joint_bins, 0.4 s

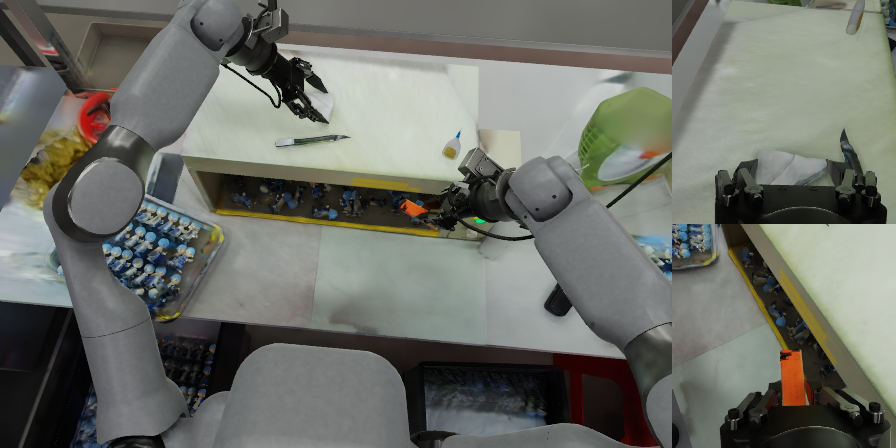R joints 105 52 -142 105 95 -22 -47, 459 -189 248, 22 45 -87, 89 -45 0, 23. L joints 120 75 -75 -44 -86 17 75, 657 19 295, 6 -61 -79, -99 -11 0, 72. Camera 51 -46 1124, 39 2 -92, 9 -100 1

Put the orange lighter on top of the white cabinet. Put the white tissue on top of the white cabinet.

128 134 129 122 128 132 118 0 131 129 128 131 129 127 129 173
